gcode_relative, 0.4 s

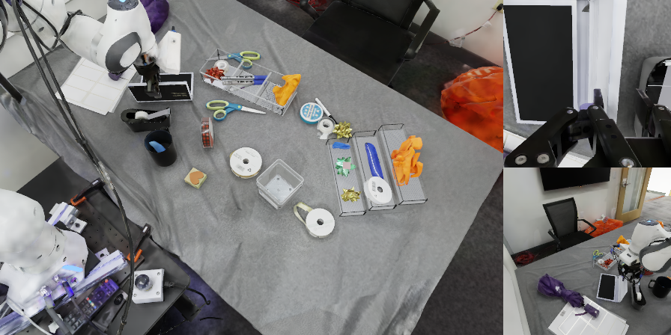R 531 187 101, 5 5 -100, -74 -67 -7, 36. Camera 166 -514 985, 35 29 -89, 64 -77 0

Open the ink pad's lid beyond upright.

G91 G1 X-16.7 Y-15.4 Z3.0
